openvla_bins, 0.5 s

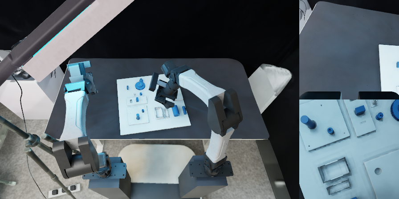R 101 10 963, -34 43 83, 20 -83 51, 73. L -285 -37 887, -16 -19 97, 97 -19 12, 0. Camera 917, 0 -55 -84

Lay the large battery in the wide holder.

161 133 135 124 115 96 255 128 128 128 128 128 128 0
